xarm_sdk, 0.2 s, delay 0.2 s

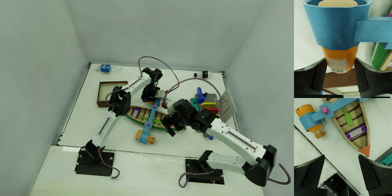R 165 -106 176, 36 43 -83, 77 -64 0, 82. L 420 51 47, -1 -9 -100, -97 24 -1, 60. Camera -195 21 944, 56 2 -83, 7 -100 2
right.set_servo_cartesian([164.6, -106.1, 175.6, -179.7, -34.3, 49.9])
right.set_gripper_position(785)
left.set_servo_cartesian([419.5, 50.7, 47.5, -179.4, -5.1, -103.9])
left.set_gripper_position(581)

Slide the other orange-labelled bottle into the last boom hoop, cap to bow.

right.set_servo_cartesian([164.5, -106.0, 175.6, -179.6, -34.3, 49.9])
right.set_gripper_position(790)
left.set_servo_cartesian([421.6, 46.3, 42.5, -179.2, -5.0, -103.9])
left.set_gripper_position(199)
